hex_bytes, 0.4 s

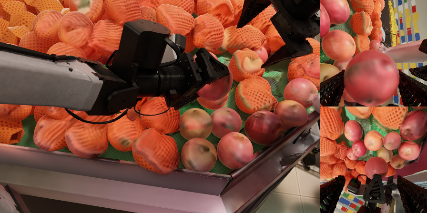R 168 299 392, -42 89 18, 37 35 -86, 93. L 92 382 374, 82 42 38, 50 -86 -13, 86. Camera 548, -3 78 63, 100 3 0

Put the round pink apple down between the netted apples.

7FB7F77EC8197F67EE0007ED7EA82580D7E6801330
